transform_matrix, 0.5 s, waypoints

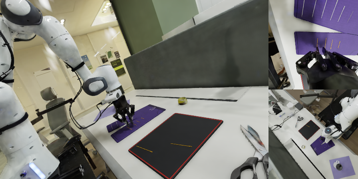R 438 7 36, 2 -1 -100, 100 -5 2, 24. Camera 167 -677 353, 48 86 -20, 77 -52 -37
matrix: 0.047 0.999 0.020 0.438 0.999 -0.047 -0.008 0.007 -0.007 0.020 -1.000 0.036; gripper: 0.024

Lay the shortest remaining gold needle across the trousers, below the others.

matrix: -0.170 0.985 0.001 0.474 0.985 0.170 -0.003 -0.201 -0.003 0.000 -1.000 0.056; gripper: 0.030
